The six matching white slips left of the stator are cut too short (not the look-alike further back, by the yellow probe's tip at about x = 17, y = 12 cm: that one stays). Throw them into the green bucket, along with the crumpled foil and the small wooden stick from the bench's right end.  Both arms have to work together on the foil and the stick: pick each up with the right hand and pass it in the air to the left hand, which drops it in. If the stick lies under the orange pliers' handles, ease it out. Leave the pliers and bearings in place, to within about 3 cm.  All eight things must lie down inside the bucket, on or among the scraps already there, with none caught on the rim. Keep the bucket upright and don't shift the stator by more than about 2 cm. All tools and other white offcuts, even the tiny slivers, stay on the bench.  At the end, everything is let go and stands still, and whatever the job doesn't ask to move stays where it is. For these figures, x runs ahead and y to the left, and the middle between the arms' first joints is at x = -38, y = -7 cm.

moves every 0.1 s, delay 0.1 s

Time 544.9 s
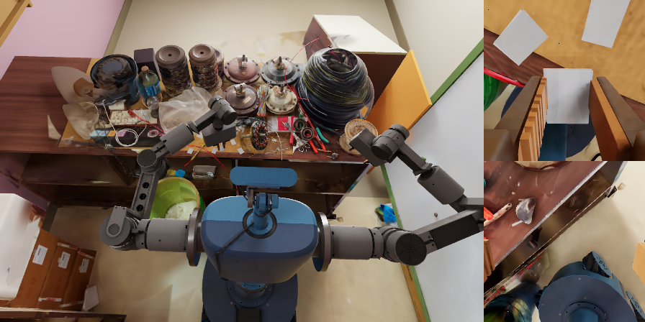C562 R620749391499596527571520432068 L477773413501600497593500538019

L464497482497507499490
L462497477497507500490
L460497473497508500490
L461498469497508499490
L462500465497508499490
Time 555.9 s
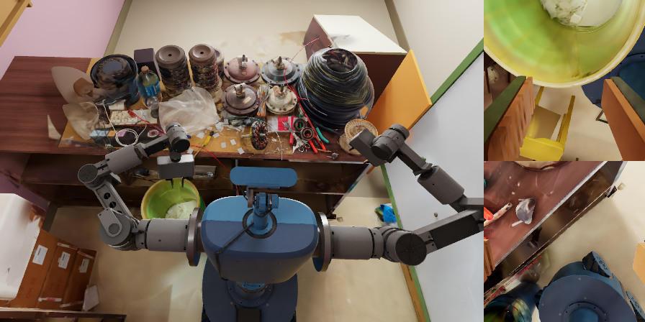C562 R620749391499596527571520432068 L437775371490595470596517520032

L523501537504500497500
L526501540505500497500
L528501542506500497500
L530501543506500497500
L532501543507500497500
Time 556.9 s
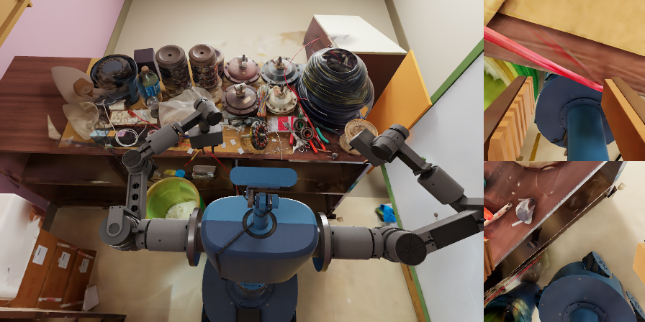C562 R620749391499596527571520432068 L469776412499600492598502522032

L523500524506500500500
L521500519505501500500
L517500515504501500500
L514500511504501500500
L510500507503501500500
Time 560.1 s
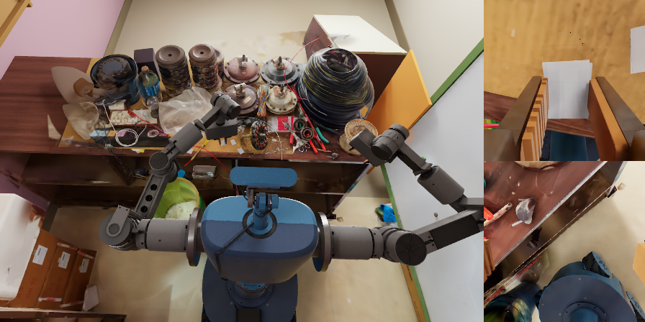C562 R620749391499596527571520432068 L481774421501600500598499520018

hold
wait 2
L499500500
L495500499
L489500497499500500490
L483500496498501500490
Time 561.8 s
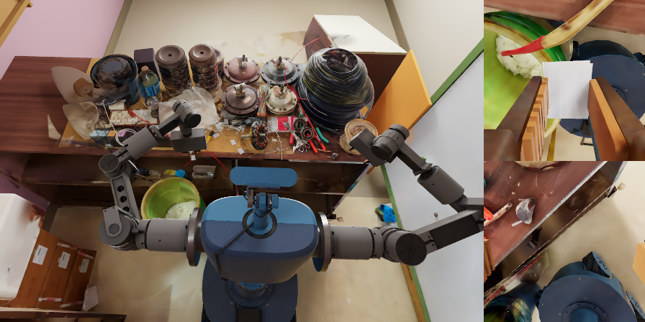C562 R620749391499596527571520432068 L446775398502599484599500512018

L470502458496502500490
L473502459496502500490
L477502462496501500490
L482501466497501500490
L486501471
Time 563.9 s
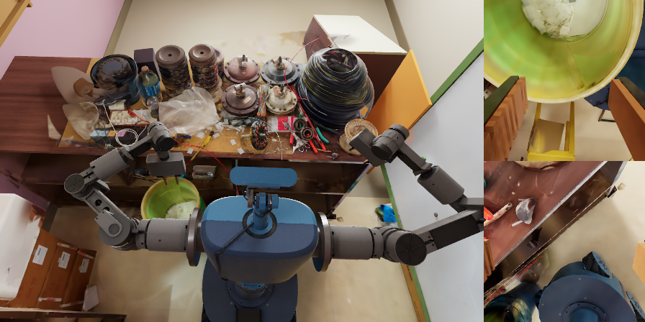C562 R620749391499596527571520432068 L429776373501597475599502510038

L517499520501492500500
L522499525501490500500
L528498529501488501500
L533498532500486501500
L538499533500485500500
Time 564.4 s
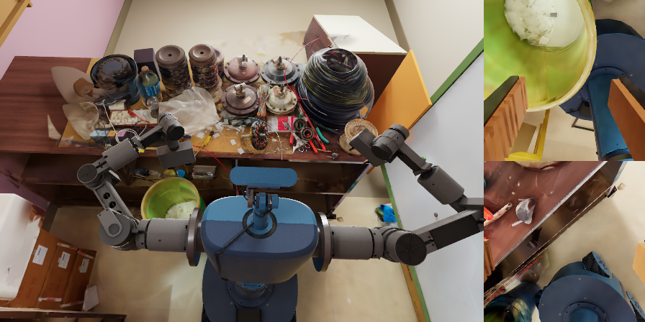C562 R620749391499596527571520432068 L443775387505597477595503532038

L542499532501484500500
L545499530501483500500
L548499527500482500500
L550500525500482500500
L550500521500483500500
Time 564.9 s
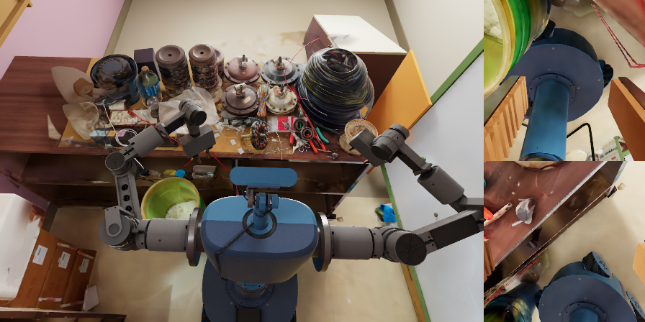C562 R620749391499596527571520432068 L467774402513597481578502562038

L548500517500484499500
L546501513500485499500
L543501509499486500500
L539500506499487500500
L533500503500489499500
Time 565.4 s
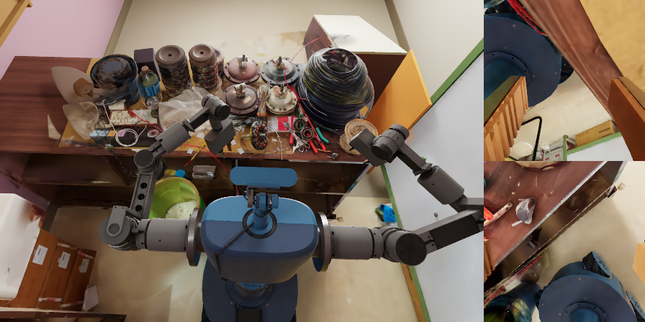C562 R620749391499596527571520432068 L490774408518597484557502582038

L526501501500491499500
L518501501500494500500
L511500500500497500500
L505500500
hold
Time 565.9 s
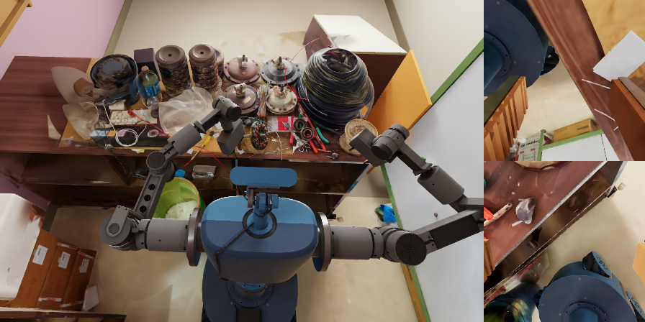C562 R620749391499596527571520432068 L499775408521597486548502588038

hold
hold
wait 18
L502505500500497501500
L504510501501494503500
L504512501502494503500
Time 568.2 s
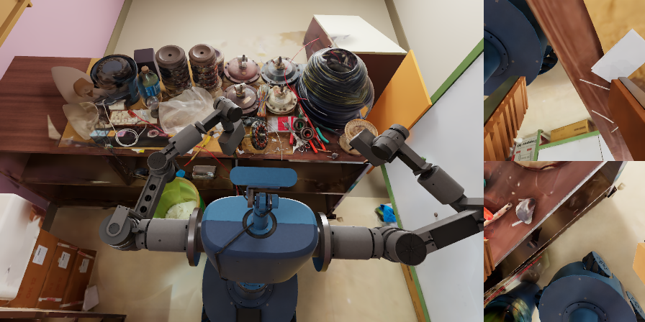C562 R620749391499596527571520432068 L500777408520597488544503590038

L505513501501494503500
L503509501500497502500
L502505499
L494503499
L488501499
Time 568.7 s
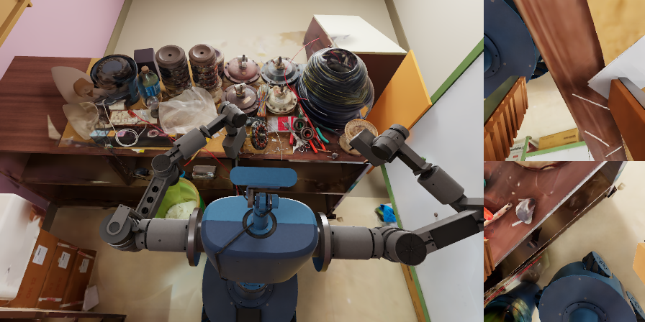C562 R620749391499596527571520432068 L501781408518598490540502592038

L486500500
L485500500
L485500500
L486500500
L491500500
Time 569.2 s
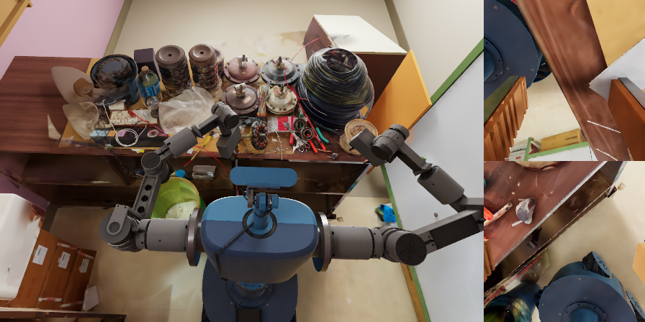C562 R620749391499596527571520432068 L494781408518598490540502592038

L492501500
L490501499
L491500499
L495496500
L498492500
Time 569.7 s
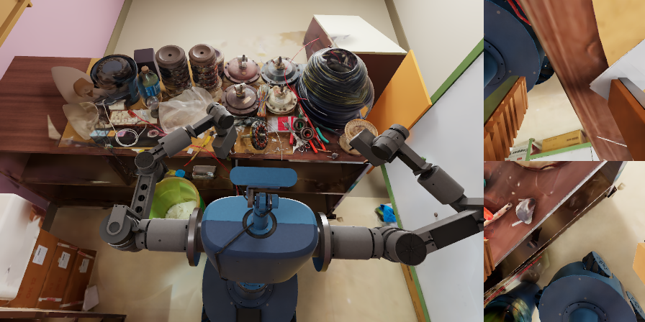C562 R620749391499596527571520432068 L490780408518598490540503592038

L499493502502507502500
L500495505504513503500
L501496505504515504500
L500496505504515504500
L500496504504515504500
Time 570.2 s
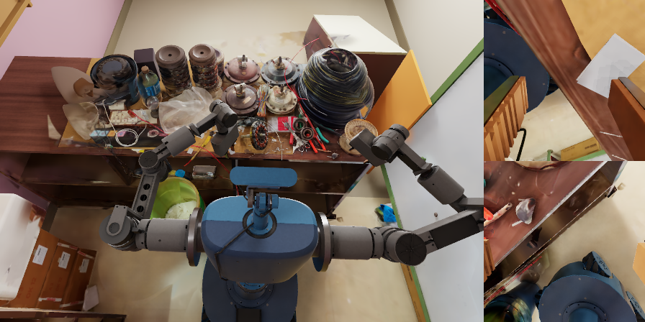C562 R620749391499596527571520432068 L490778410511599492558500581038

L500496505504515504500
L501496505504515504500
L501496505504515504500
L500496505504516504500
L500496505504516504500
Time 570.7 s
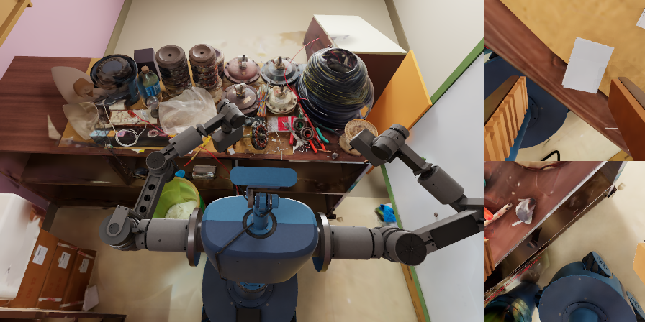C562 R620749391499596527571520432068 L490776413502600498580499561038

L500497503502508502500
hold
hold
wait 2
L501504501
L502509502
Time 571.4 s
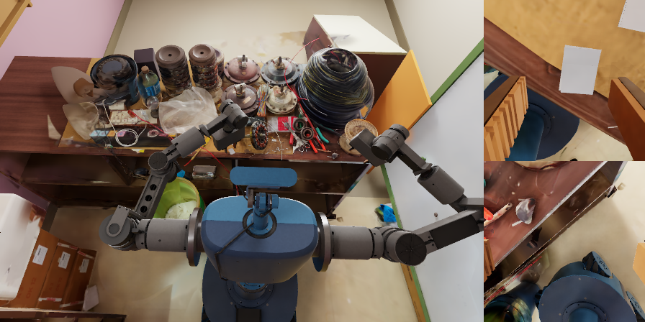C562 R620749391499596527571520432068 L490775414500600500584499555038

L502510502
L502509502
L502509502
L502510502
L501506501
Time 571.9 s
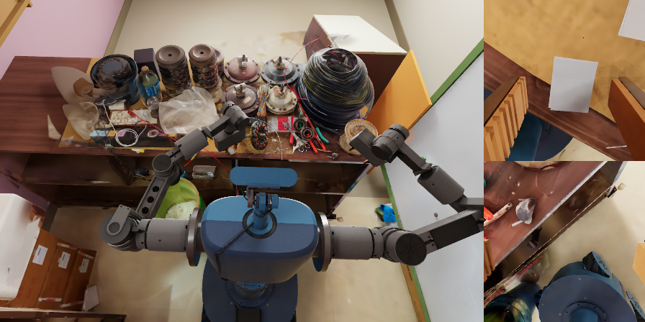C562 R620749391499596527571520432068 L491780415500600500584499555038

L500503500
L500504500
L500503500500499500462
L500501500500499500462
L500499500500500500482
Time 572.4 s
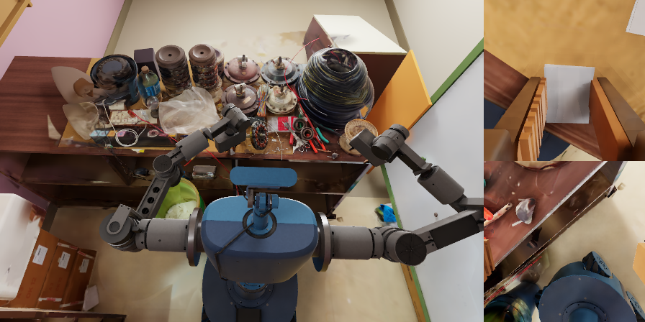C562 R620749391499596527571520432068 L491781415500600500584500555019

L500498499500500500482
L500499500500500500482
L500495500
L500489500
L499487499
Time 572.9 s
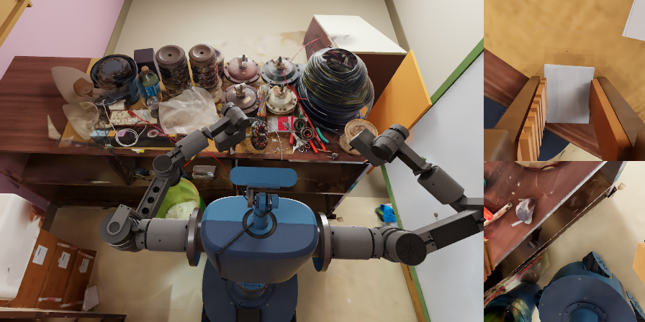C562 R620749391499596527571520432068 L491779415500600500583500555019

L499487498
L498487498
L498487497
L499492499
L500498500
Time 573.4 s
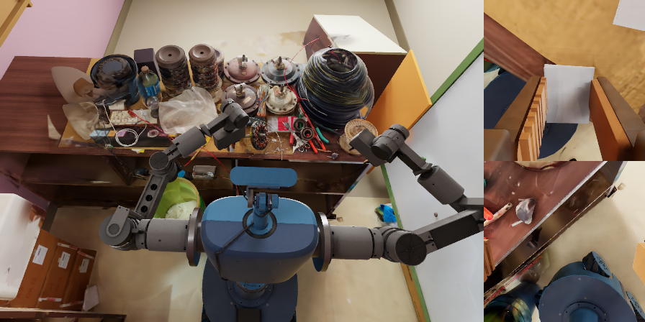C562 R620749391499596527571520432068 L490773414500600501583499555019

hold
hold
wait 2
L498500500
L494500498499502500490
L488501496498503501490
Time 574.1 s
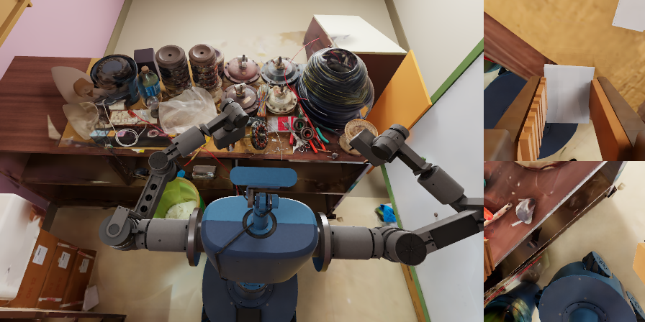C562 R620749391499596527571520432068 L489773413500600500584500554019

L483502495498504501490
L478502492498506501490
L472502489497507501490
L467503486496508502490
L464504482496508502490
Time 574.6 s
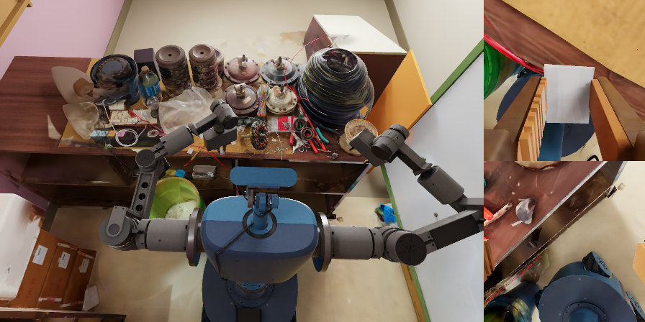C562 R620749391499596527571520432068 L477774409497600495590505543019

L462504478495509502490
L460504475495510502490
L459504472496509502490
L459503469495509502490
L460503466495510502490
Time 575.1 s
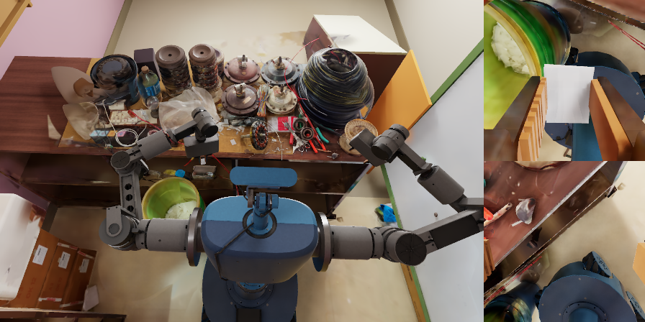C562 R620749391499596527571520432068 L458776397492599489596511527019

L462503464496509502490
L465503464496509502490
L468503466496508502490
L472502468496507501490
L477502471497506501490
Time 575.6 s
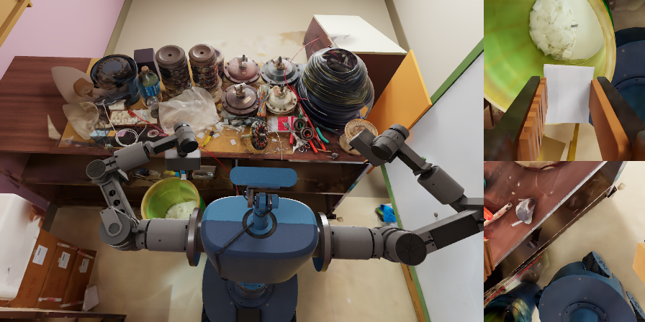C562 R620749391499596527571520432068 L437778377485597483598516508019

L481502476498505501490
L486501483498504501490
L492500490
L498500496
hold
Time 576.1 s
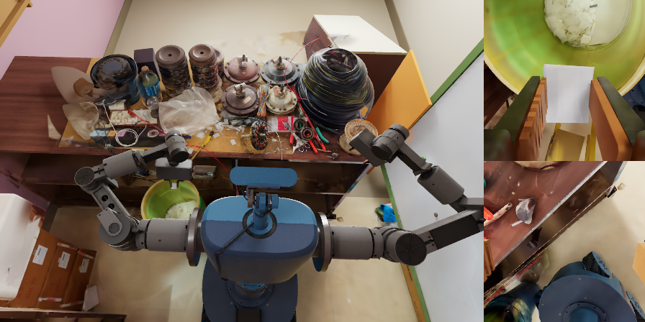C562 R620749391499596527571520432068 L431778370483597481598518502019

hold
hold
hold
L500500500500500500520
L500499500500500500520
L500499500500500500509
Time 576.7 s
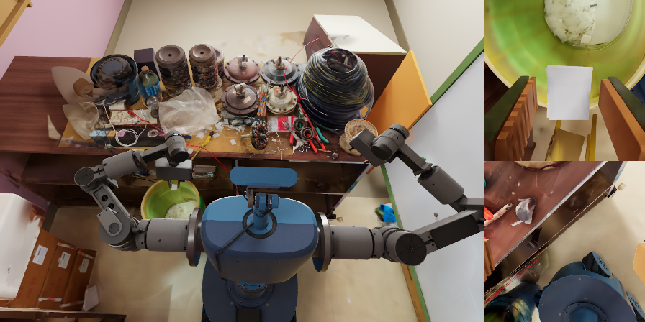C562 R620749391499596527571520432068 L431778369483597481598518502039

hold
hold
hold
L501500503
L505500511501499500500
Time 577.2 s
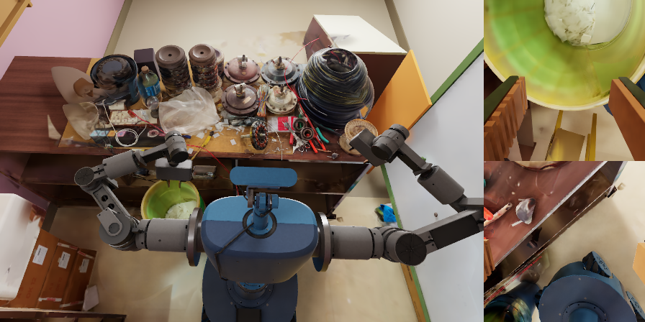C562 R620749391499596527571520432068 L431778370483597481598518502039

L512500521503497500500
L518500530505496499500
L523500537507495499500
L528500543508494500500
L533500546508494499500
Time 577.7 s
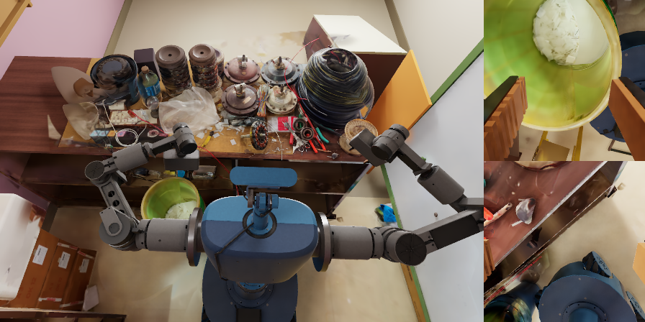C562 R620749391499596527571520432068 L441778386485598489598516512039

L537500547509494499500
L539499547509493500500
L541498545510493499500
L542497541510494499500
L540497536509494500500
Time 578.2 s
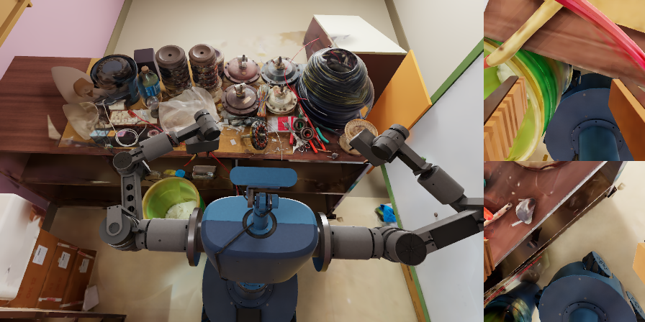C562 R620749391499596527571520432068 L463777410488599505596510527039

L538497531509494500500
L536497527509494499500
L532496522508495499500
L527496516507496500500
L521497512505497500500
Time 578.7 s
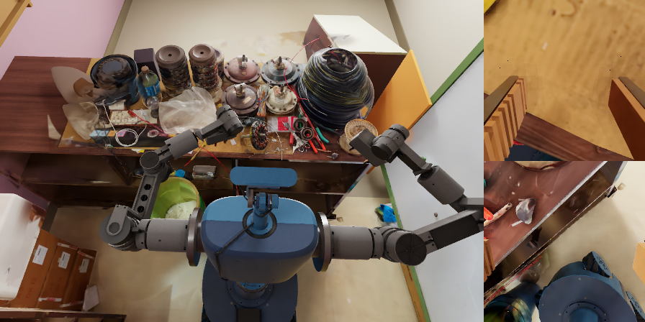C562 R620749391499596527571520432068 L480775423488598518592504539039

L516498508504498500500
L510499504
L504500501
hold
hold
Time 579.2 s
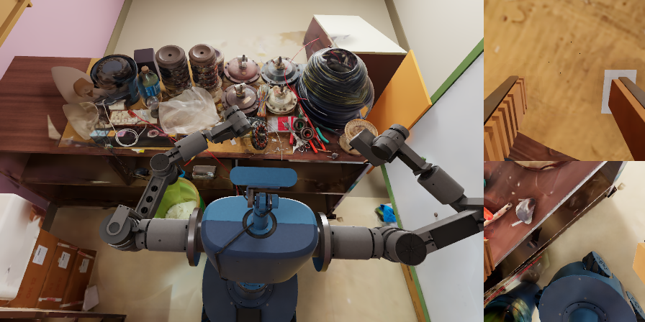C562 R620749391499596527571520432068 L485775425488597521591502541039

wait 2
L500505501
L501510502
L501512502
L501512503
L501508502
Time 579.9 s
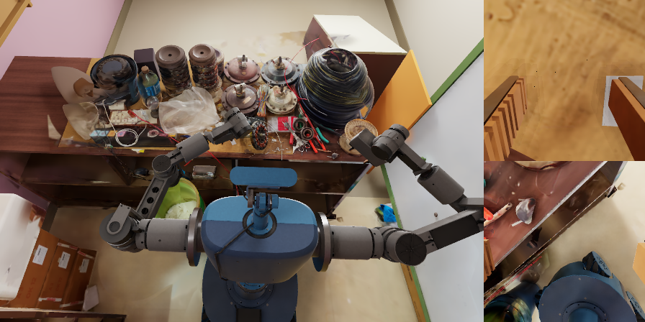C562 R620749391499596527571520432068 L485779426488597521591502541039

L501505500
L496503496
L492501492
L490500491
L489500491
